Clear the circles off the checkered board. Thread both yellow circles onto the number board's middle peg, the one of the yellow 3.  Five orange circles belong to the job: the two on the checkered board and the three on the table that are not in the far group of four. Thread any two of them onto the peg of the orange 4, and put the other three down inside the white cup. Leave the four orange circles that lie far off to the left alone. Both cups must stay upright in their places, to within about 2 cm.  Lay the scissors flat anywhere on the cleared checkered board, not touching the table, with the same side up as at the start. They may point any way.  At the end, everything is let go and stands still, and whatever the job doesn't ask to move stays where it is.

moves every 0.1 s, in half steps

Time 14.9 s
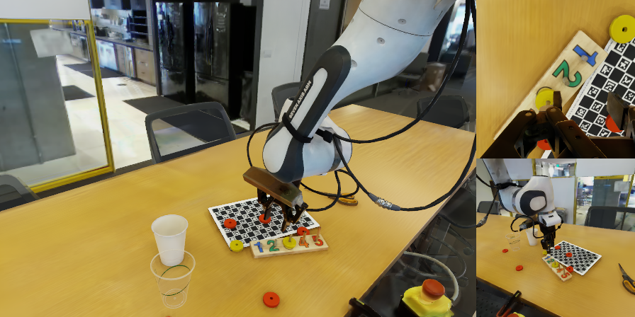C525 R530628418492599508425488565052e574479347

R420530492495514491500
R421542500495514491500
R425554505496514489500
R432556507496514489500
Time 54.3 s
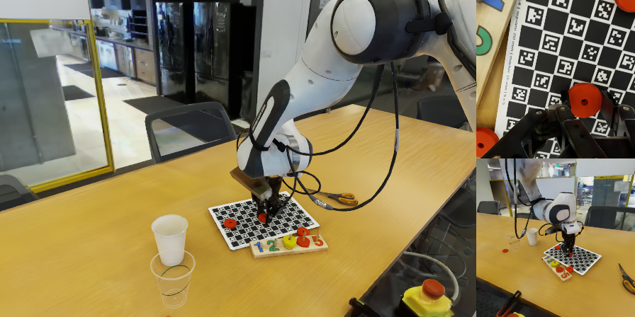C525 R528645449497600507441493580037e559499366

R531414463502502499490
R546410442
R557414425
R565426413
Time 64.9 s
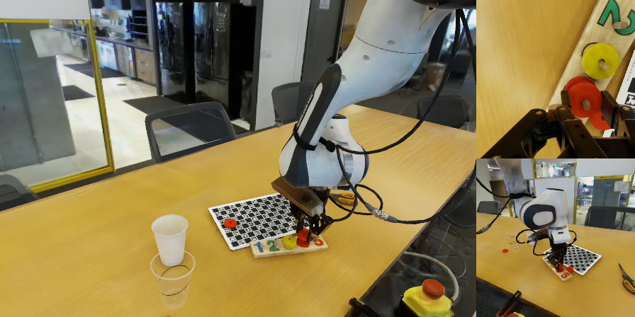C525 R553640421496600503443495582040e573483354

R500484504502500499515
R500458504501500502509
R489432504496498506500
R477412502492496512500
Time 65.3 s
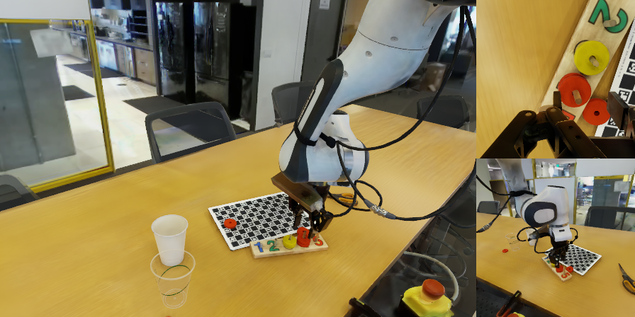C525 R552636423494600504443494582052e574482352

R453414507487494516500
R438426511485494516500
R423454516483496517500
R413480518483496517500
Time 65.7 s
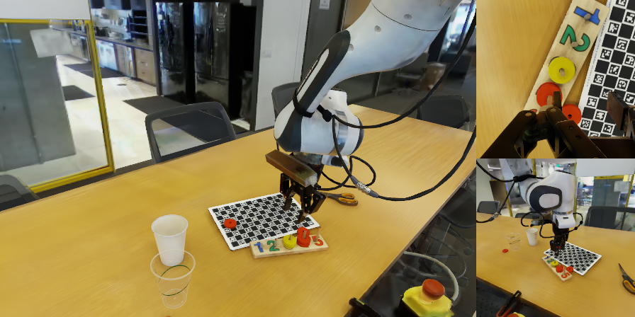C525 R543625426485599498442493581052e577479349

R408506522483496517500
R409526526483496517500
R411540531482496515500
R412548533480494516500
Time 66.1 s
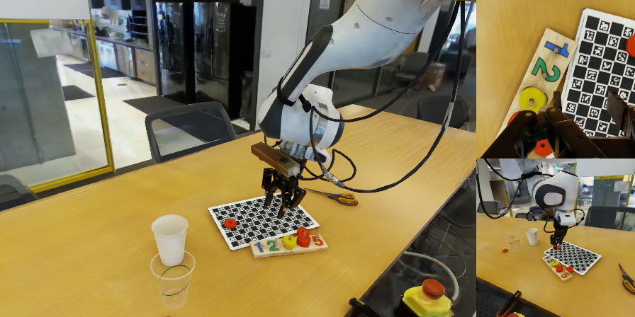C525 R530625429476597491441492580052e574483353

R411552536480494516500
R411552536480496516500
R409552537481496518500
R411550536483496517500
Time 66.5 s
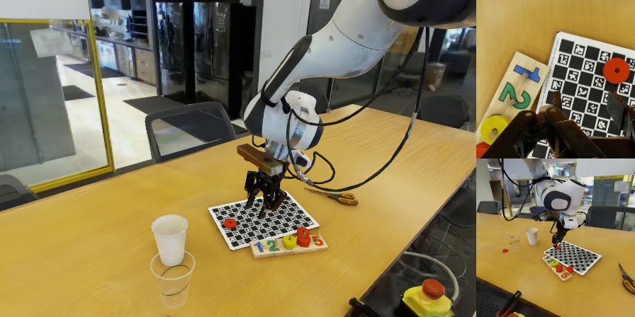C525 R517631434468593484440493579052e570490362

R418548533484496515500
R435540525485496512500
R446538521486496509500
R454534515488498509500
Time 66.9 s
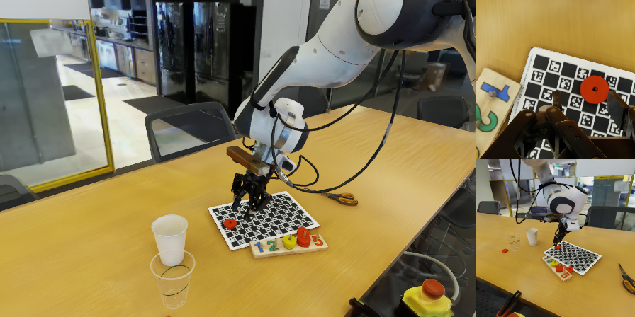C525 R508635437462590479439493579052e567497369

R460530513489498506500
R465528509491498505500
R470526505493498503500
R475522503493498503500
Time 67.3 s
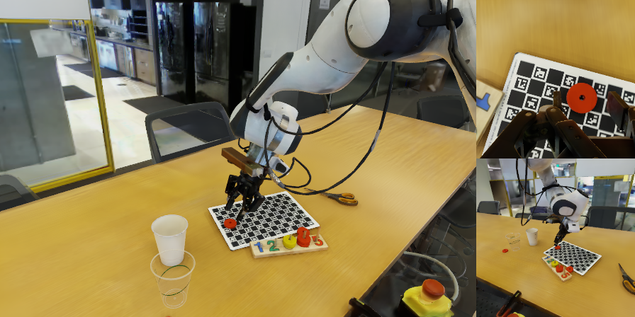C525 R503637440460589477439493579052e566502372

R485524499493498503500
R490528497494500500500
R494530496494500500500
R495528493
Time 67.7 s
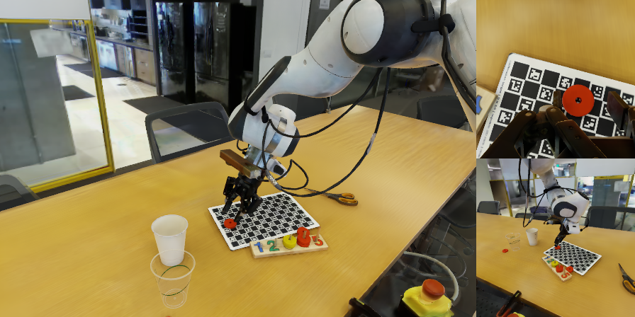C525 R501640441459588476438493579052e565504374

R495522493
R495518493
R495514493
R497512493
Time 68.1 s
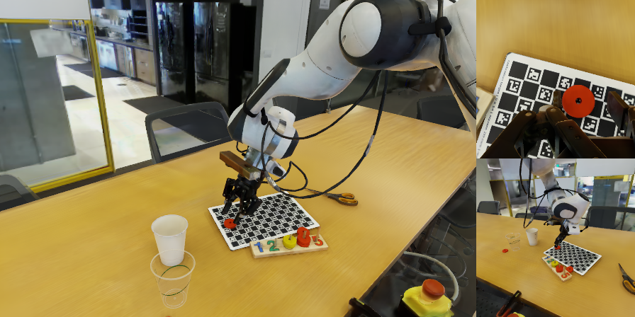C525 R501641441459588476438493579052e565505374

R497512493
R497512493
R497510493
R499508496
R499504498
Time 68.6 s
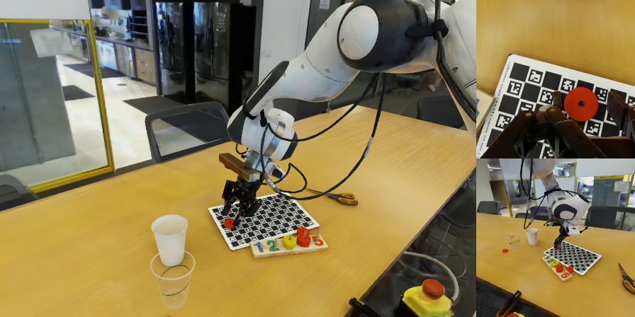C525 R501642440459587474438494578052e565506375

hold
hold
hold
hold
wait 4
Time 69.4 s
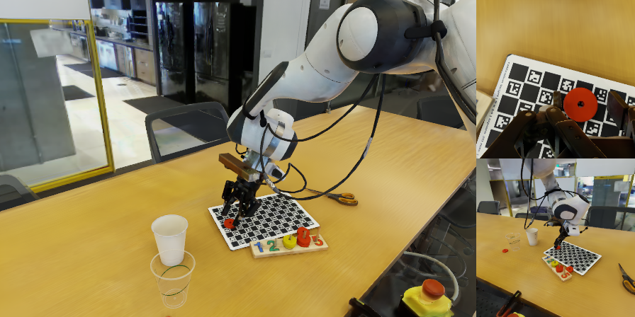C525 R500642440459587474438494578052e564507375

hold
R502508499
R502516499
R502518499
R502518499
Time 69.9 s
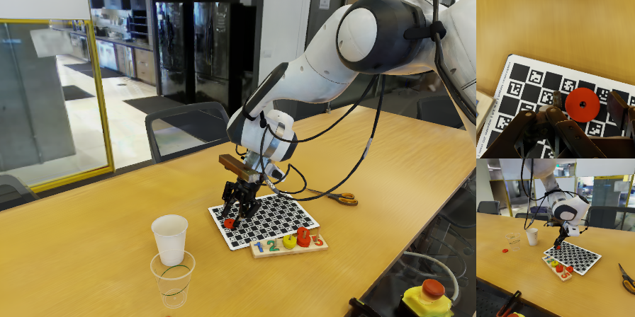C525 R501643440459587473438495579052e564507375

R501514502
R500510504
R498508505
R498506507
R498506507
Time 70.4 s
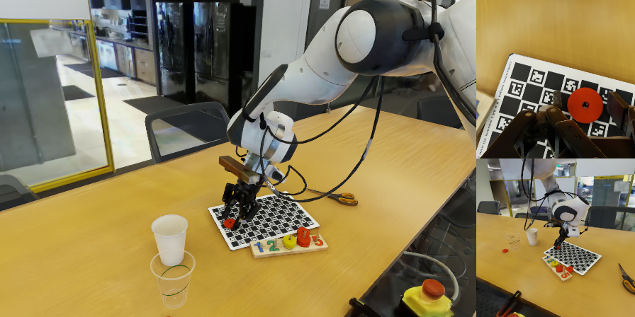C525 R501644439459587473438495579052e564508376

R498506505
R500506504504500500460
R500504504504500500460
R499502503503500501460
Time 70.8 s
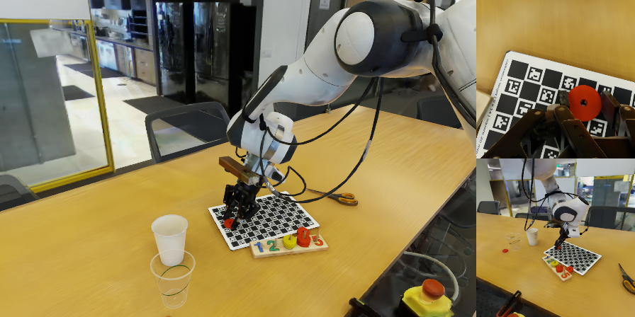C525 R501645440459588474439495579038e564508376

R497500499503498501461
R499500498501498502464
R499500498501498502464
R498476494502500499464
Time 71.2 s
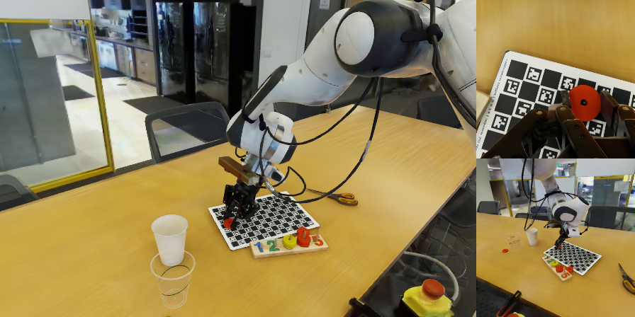C525 R501645440459588474438494578037e564508376

R496452491503500497490
R486426480505500492490
R479406467508500486490
R464390443510500477490
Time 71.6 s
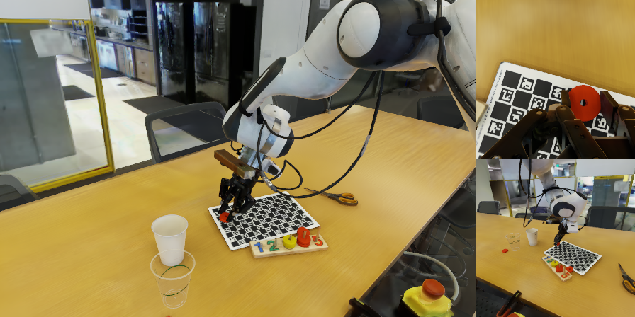C525 R496638440460588476437492578037e563504372

R455384425514500469490
R443386412517502466490
R439390407519502465490
R439398406519504465490
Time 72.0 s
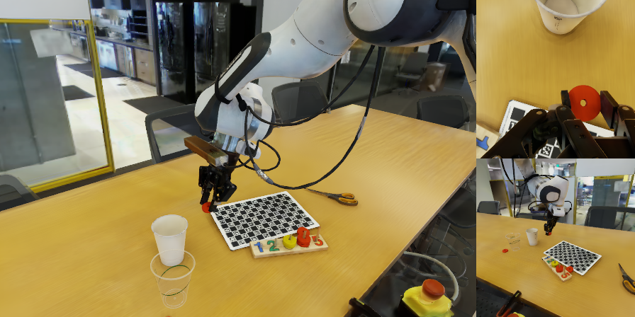C525 R483623429473595483435495576037e558495360

R441406411519504465490
R449422421518506470490
R458436428515506473490
R468446437513506474490
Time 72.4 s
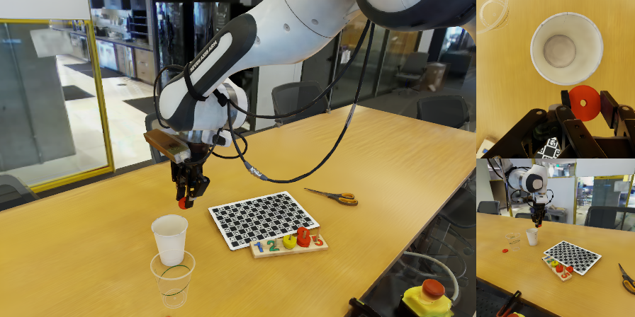C525 R470612417484598492434495575037e554490349

R491462459507506478490
R492472467507504480490
R490482474506504481490
R488486475507504480490
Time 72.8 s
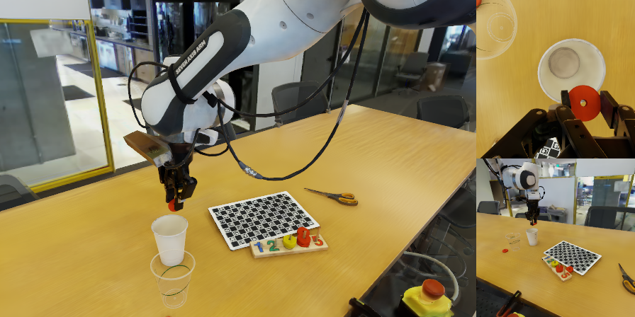C525 R466610411491599496434497575037e552489345

R490490480507506485490
R494502489505506485490
R501512497504506488490
R506518504504504488490
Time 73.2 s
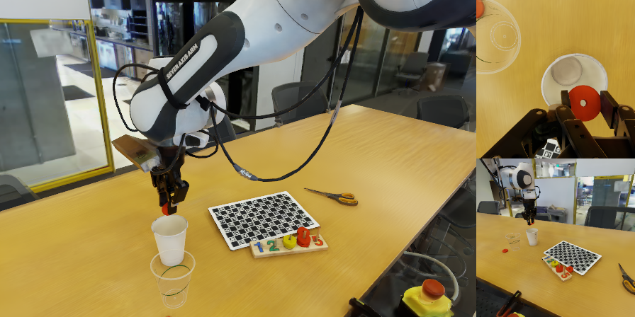C525 R463611407494600497434498575037e550490343

R507518506504504488490
R504516505506504487490
R501514504507504489490
R501512504507504489490
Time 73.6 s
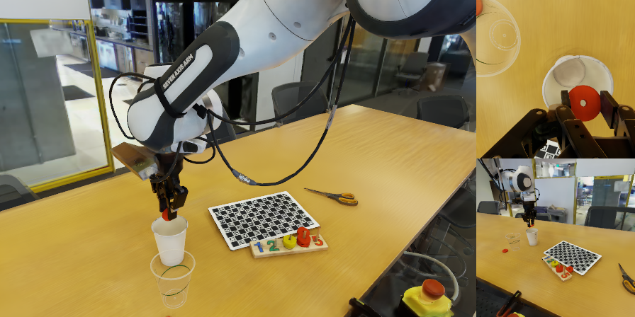C525 R463614407496600498434499575037e548491344

R502508506505504492490
R504504509505504492490
R504498511506504493490
R504494511506504493490
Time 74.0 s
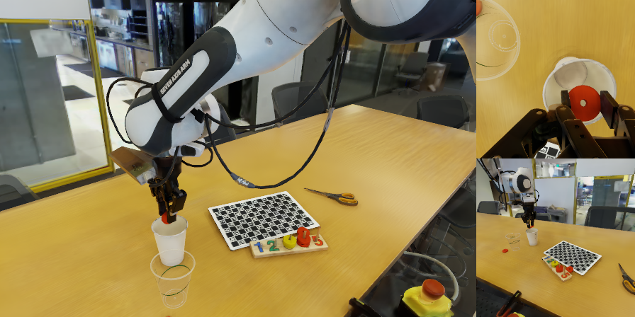C525 R463616406497600498434500575037e547492344

R505494509506504493490
R505494509504504494490
R504494505504504494490
R503496503
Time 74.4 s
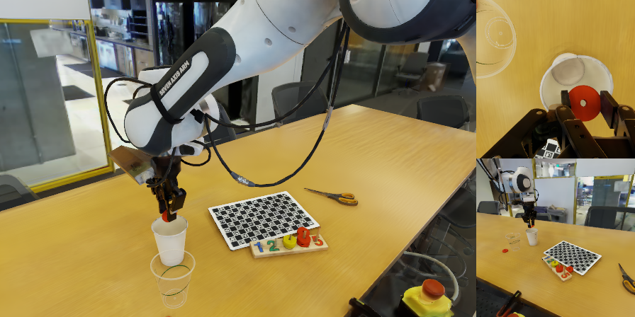C525 R463615408499600501435499576037e546492343

R504498500
R504500499
hold
hold
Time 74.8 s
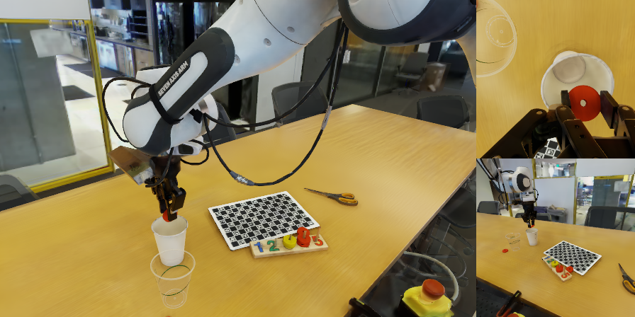C525 R463615408500600501436500576037e546493343

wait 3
R502520499
R501540497
R501558497
R499564498
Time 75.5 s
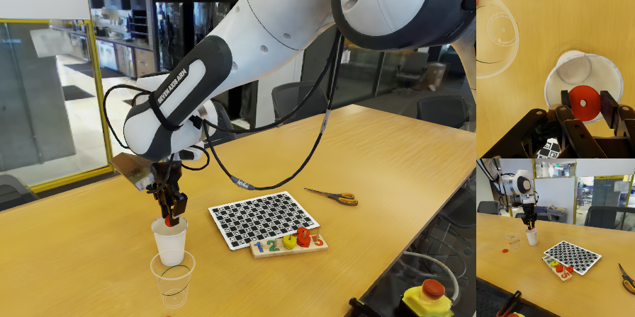C525 R464620407502600500436501576037e545494343

R494560500
R492542501
R489532500500500506490
R487524501500500506490
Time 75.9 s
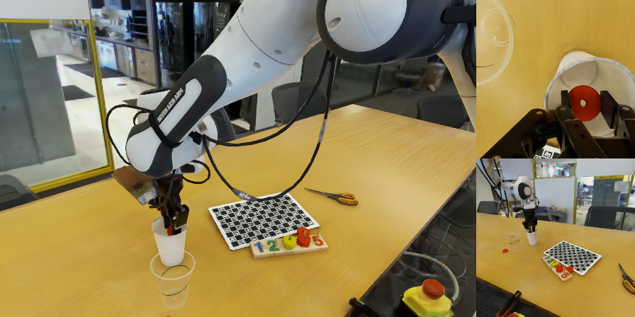C525 R465627407503600500435502576037e542497345

R487520501501500508490
R485520499499500509490
R487522499499500509490
R487524499498500507490
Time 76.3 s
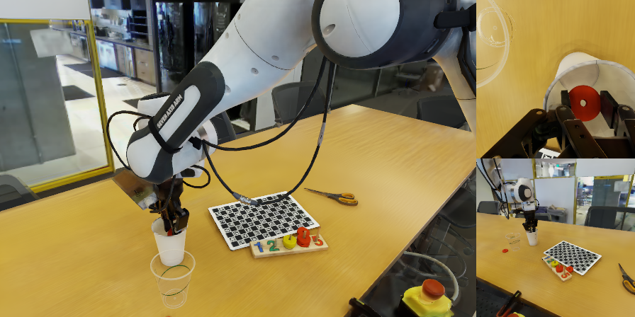C525 R465629407503600501435502576037e541498345

R487522499498500507490
R487516499499500509490
R485510499499500509490
R487506499499500509490
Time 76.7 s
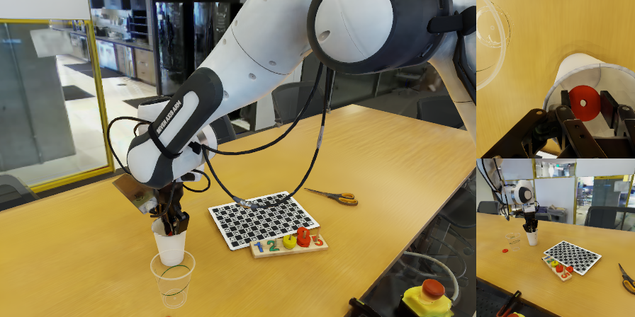C525 R465631407504600501435502576037e540500345

R487504499499500509490
R487502499499500509490
R487502499499500509490
R490504497498500507490
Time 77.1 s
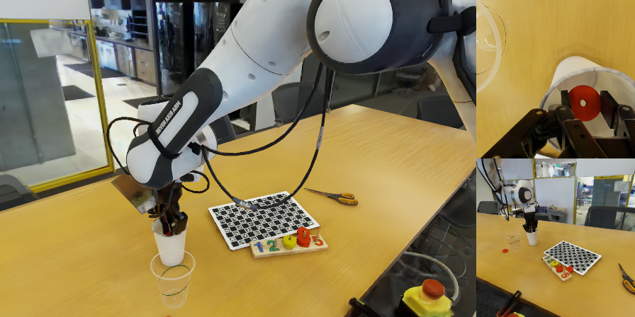C525 R464631408501600501435500576037e540500346

R497504497
hold
R503500497
R503498497
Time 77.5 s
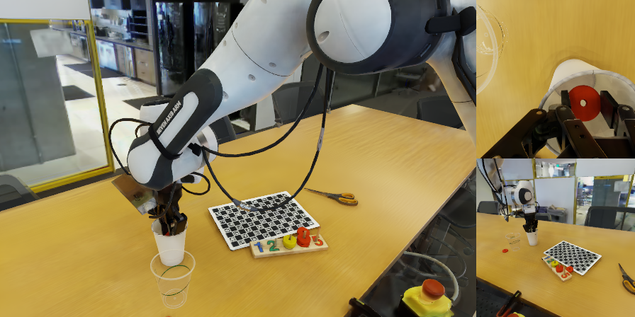C525 R463632408500600501436499576037e540500346

R503498497
R503496497
R503496497
R503496497
R503496497
R504496499
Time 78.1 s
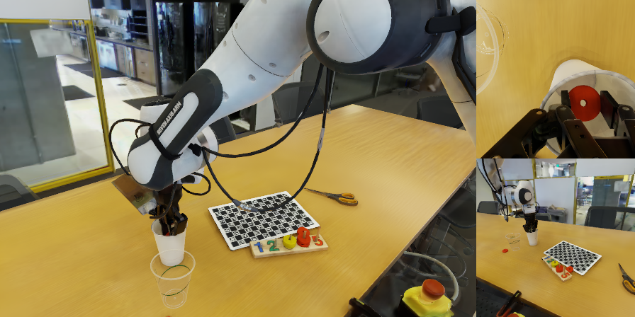C525 R463632407500600501435499576037e540500346

R504496499500500500514
R504496499500500500507
R502472499500500500507
R502448499
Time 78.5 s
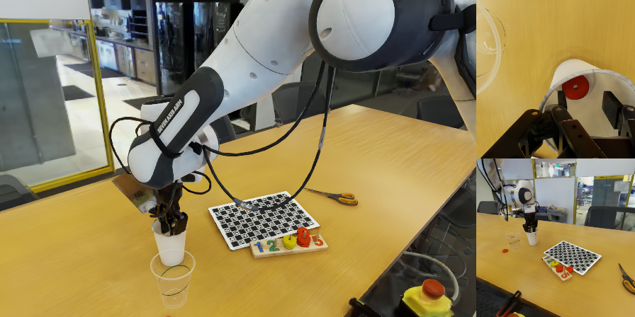C525 R463631407499600501435499576043e541499346

R503424497499498498509
R506406493500494496509
R512400481502486493506
R517402470505480492500
